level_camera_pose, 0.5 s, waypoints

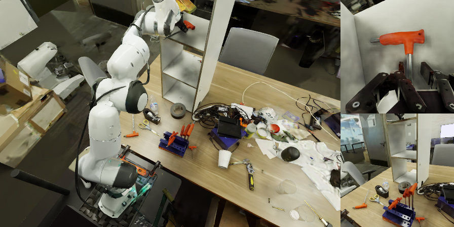R 83 599 995, 36 74 56, 61 26 -75, 31. Camera 1236, 1 83 55, 100 -1 0
R521650499536574556561526425031

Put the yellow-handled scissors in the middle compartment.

R508644480537574556560527425030
